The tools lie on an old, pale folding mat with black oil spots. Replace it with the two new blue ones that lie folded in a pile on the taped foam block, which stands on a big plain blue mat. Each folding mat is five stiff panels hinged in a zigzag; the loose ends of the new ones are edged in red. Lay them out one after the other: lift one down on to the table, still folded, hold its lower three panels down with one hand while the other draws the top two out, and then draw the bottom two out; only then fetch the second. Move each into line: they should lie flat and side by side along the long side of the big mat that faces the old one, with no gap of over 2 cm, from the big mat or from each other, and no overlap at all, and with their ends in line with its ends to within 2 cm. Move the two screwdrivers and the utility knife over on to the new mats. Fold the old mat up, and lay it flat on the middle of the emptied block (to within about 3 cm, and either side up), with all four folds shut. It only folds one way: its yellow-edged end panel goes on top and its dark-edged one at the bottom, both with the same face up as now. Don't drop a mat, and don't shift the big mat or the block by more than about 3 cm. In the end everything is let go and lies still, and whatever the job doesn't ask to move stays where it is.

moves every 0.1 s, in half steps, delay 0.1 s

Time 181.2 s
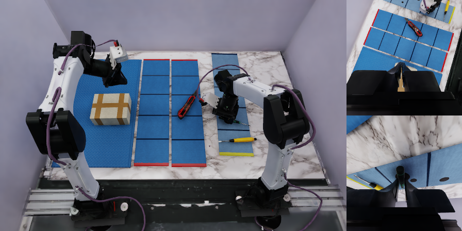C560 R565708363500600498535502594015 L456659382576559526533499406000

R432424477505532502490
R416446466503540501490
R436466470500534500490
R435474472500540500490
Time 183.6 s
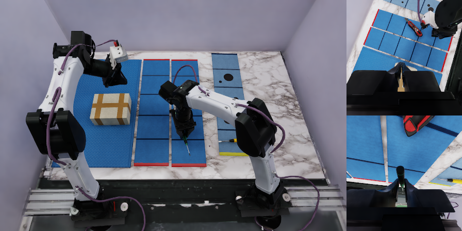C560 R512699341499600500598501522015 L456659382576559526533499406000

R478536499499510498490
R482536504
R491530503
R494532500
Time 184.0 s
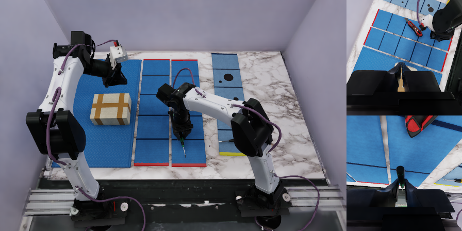C560 R509702341499600500599501517015 L456659382576559526533499406000

R496532499
R496534499
R496536499
R496536499
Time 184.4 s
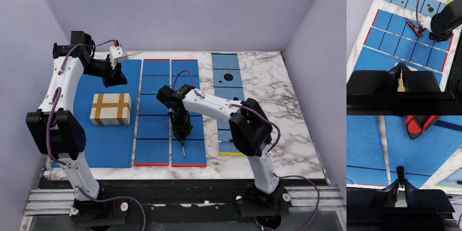C560 R509704341499600500599501516015 L456659382576559526533499406000

R496530499
R496522499
R496518499
R496516499
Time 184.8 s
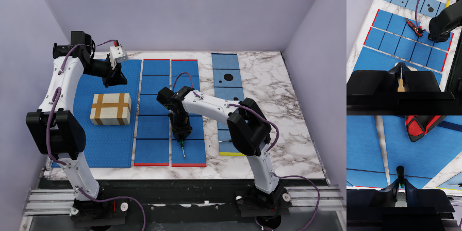C560 R509706341499600500599501516015 L456659382576559526533499406000

R497516499
R497516499
R497514499
R497506499
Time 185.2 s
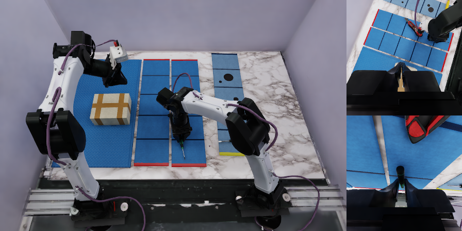C560 R509708341500600499599500516015 L456659382576559526533499406000

R496498501
R496496501
R496496501
R496496501
R496496501
R497496503
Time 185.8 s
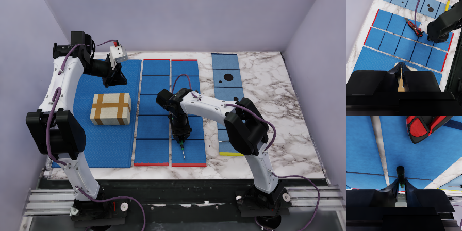C560 R509709340501600499599499517015 L456659382576559526533499406000

R497496503
R499496504
R501498504
hold
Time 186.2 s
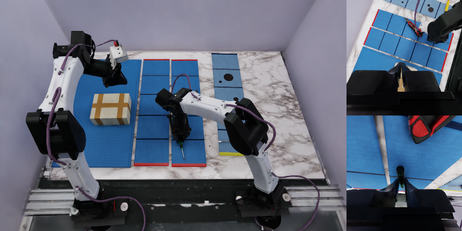C560 R508709340500600499599500517015 L456659382576559526533499406000

hold
R501500502500500500516
R500500500500500500516
R500500500500500500515
hold
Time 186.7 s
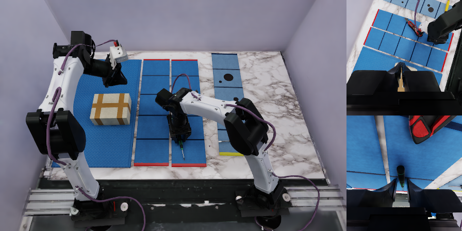C560 R508708341500600499599500517029 L456659382576559526533499406000

hold
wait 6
R504456499
R504414499500498500500
R516392498500490500500
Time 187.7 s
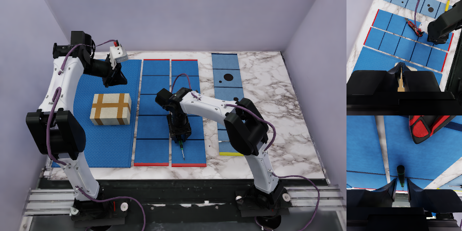C560 R508707341500600499599500517029 L456659382576559526533499406000

R531388493500484500500
R560412485499470498500
R579428484499462498500
R592448491500454500500
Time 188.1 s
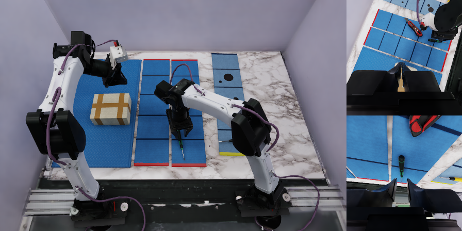C560 R510696341500600499597500524029 L456659382576559526533499406000

R602470489499448498500
R603484487499442498506
R598490490502438499506
R592490497503436503506
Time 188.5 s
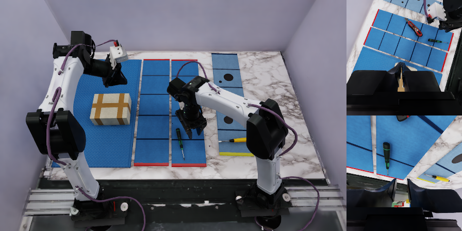C560 R524693339502600497590499544033 L456659382576559526533499406000

R586488503506436506500
R587490505506438506500
R586492503506436506500
R586494503506436506500
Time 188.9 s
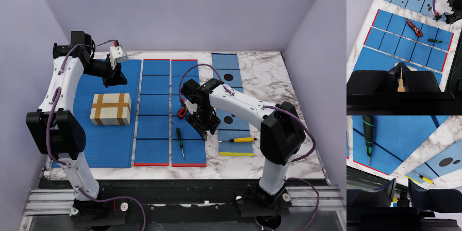C560 R537693338502600496575501567036 L456659382576559526533499406000

R586494503506436506500
R586496503506436504505
R586496503506436504505
R585498501506434504505
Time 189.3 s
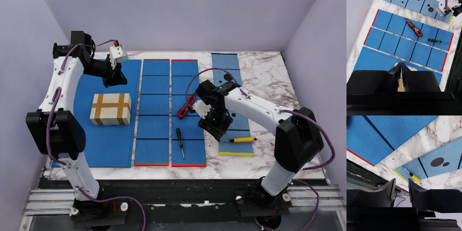C560 R552693338502600497552502586040 L456659382576559526533499406000

R587500501506434504500
R581500501504438505500
R571500502503442503500
R558500503503450503500
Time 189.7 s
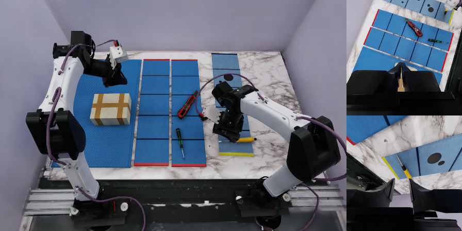C560 R564693338501600497528502596042 L456659382576559526533499406000

R536500500503462503500
R531500497503468503500
R527500497503472503500
R530500494503476503500
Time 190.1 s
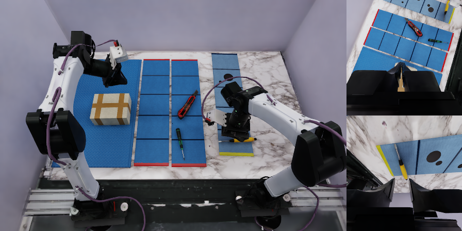C560 R569694339501600498514502599042 L456659382576559526533499406000

R527500492503480503500
R525500493503482503500
R523500494503482503500
R523502494503482501500
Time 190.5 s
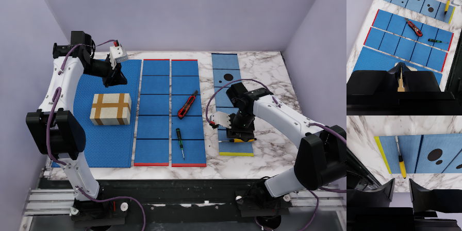C560 R573694339501600498506502600042 L456659382576559526533499406000

R519500493501484502500
R513500493501488502500
R508500493501492502500
R506500492
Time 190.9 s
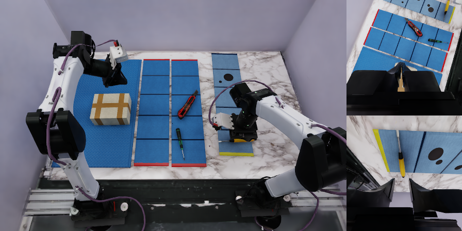C560 R575694339501600498500502600042 L456659382576559526533499406000

R505500490
R505500490
R506500492
R502500495
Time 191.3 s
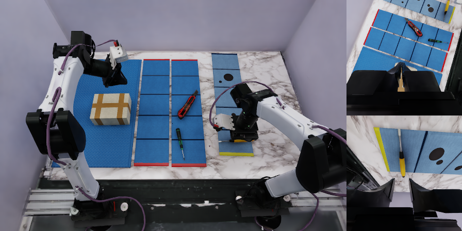C560 R575694338500600499498501600042 L456659382576559526533499406000

hold
hold
hold
hold
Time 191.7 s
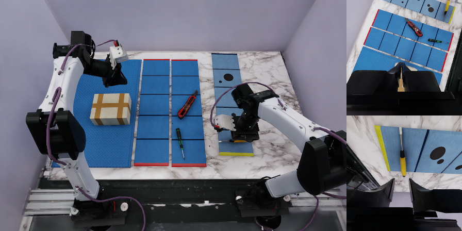C560 R576694338500600499498501600042 L456659382576559526533499406000

hold
R505524502
R512542504501498502500
R513542506
R510542511
R503538516503496501500
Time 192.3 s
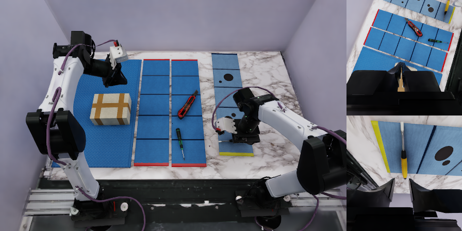C560 R578698337500600499498501600042 L456659382576559526533499406000

R502544512
R503538508
R501534508
R500528506
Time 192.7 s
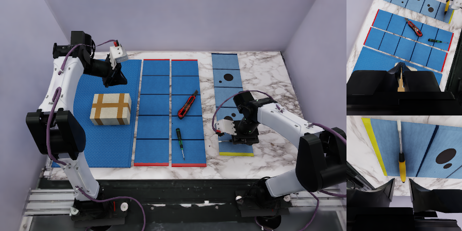C560 R579703338500600500497500600042 L456659382576559526533499406000

R499530504
R501530502
R501530502
R501528502
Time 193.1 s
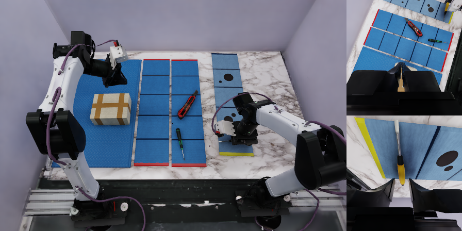C560 R579706339500600501496499600042 L456659382576559526533499406000

R501522502
R500516500
R500512500
R499512498
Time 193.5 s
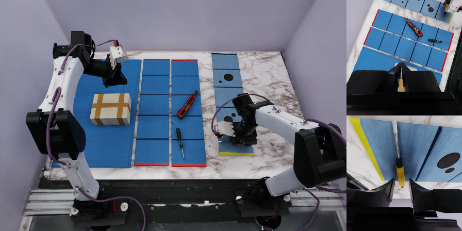C560 R579707339500600501496499600042 L456659382576559526533499406000

R499512498
R501512497
R501510496
R499506498
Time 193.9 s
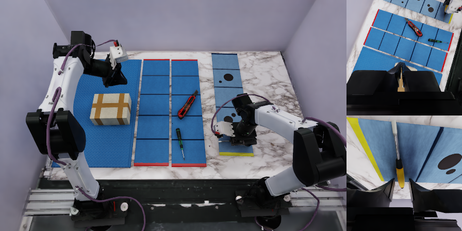C560 R579708339500600500496500600042 L456659382576559526533499406000

hold
hold
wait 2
R500500500500498500460
R500500500500498500460
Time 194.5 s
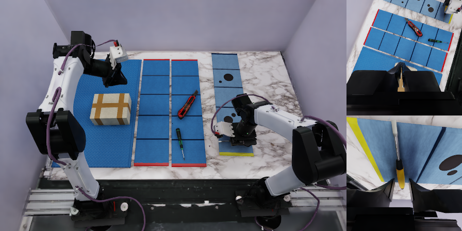C560 R579709339500600499496501600036 L456659382576559526533499406000

R500500500500498500470
R500500500500500500482
R500500500500500500482
R500500500500500500482
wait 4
R497466499500502500490
R493434498500504500490
R482420498500514500490
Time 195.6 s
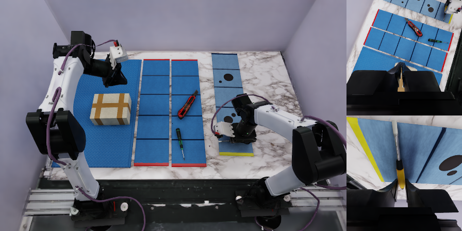C560 R579708339500600499496501600018 L456659382576559526533499406000

R468412501503522501490
R455432493503536501490
R445454483500544500490
R438470482500554500490
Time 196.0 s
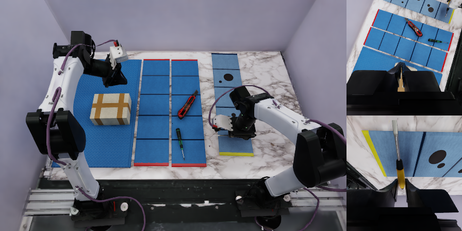C560 R573699340500600500506500600018 L456659382576559526533499406000

R435478485500560500490
R433484490500564500490
R432488493500566500490
R432486493501566502490
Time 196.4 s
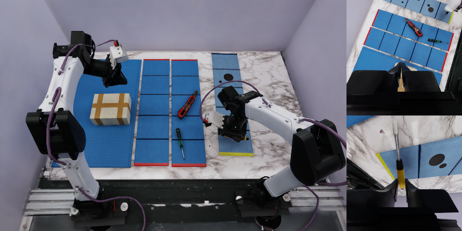C560 R565698337500600499526501596019 L456659382576559526533499406000

R430486493503566501490
R429484491503566501490
R427486492503566501490
R425486493502566499490
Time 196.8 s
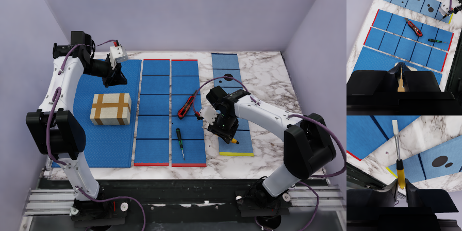C560 R556699336500600499551501586019 L456659382576559526533499406000

R428486494502568499490
R426486495502566499490
R428486494502566499490
R428486494502566499490
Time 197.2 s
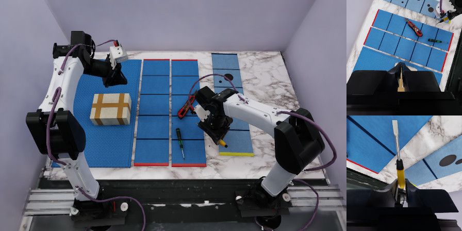C560 R545699335500600499572501569019 L456659382576559526533499406000

R428486494502566499490
R428486494502566499490
R428486494502566499490
R432490494503560501490
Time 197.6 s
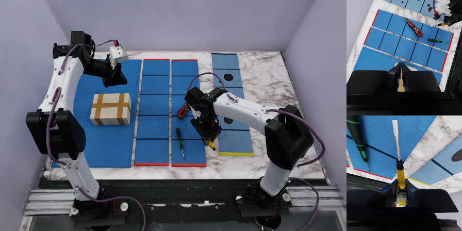C560 R535699334500600499588501547019 L456659382576559526533499406000

R439494494502556499490
R452504496502544499490
R458512500503536501490
R472520504504524501490
